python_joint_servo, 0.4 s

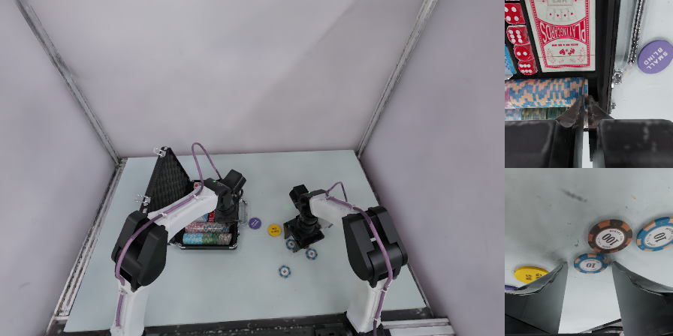R joints 16 109 68 -50 0 81, 304 -183 13, -1 1 -100, -91 -41 1, 54. L joints -36 122 98 -50 -9 -32, 369 48 61, 32 -4 -95, -5 -100 2, 3. Camera -79 -14 869, 66 -3 -75, -5 -100 0
right.servo_j([0.278, 1.911, 1.193, -0.867, -0.003, 1.419])
right.gripper.move(0.054)
left.servo_j([-0.624, 2.135, 1.716, -0.872, -0.160, -0.551])
left.gripper.move(0.003)

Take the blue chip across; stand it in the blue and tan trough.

left.servo_j([-0.616, 2.109, 1.703, -0.863, -0.158, -0.545])
left.gripper.move(0.000)
